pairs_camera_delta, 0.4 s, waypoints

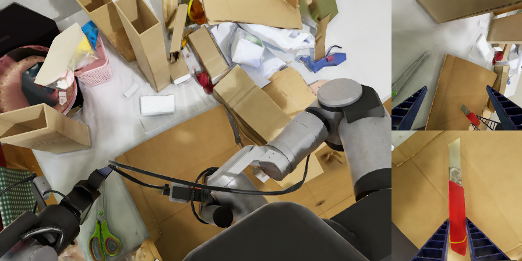R 23 162 906, -26 17 95, 10 -97 20, 28. L -223 123 869, 29 -44 85, 47 -71 -52, 103. Camera 989, 0 -20 -98

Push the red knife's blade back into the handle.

R: position x=+0 y=+0 z=+0 rotation rx=+0.1 ry=+0.0 rz=-0.1 grip=-14 | L: position x=+58 y=-4 z=+25 rotation rx=-19.9 ry=+11.7 rz=-7.0
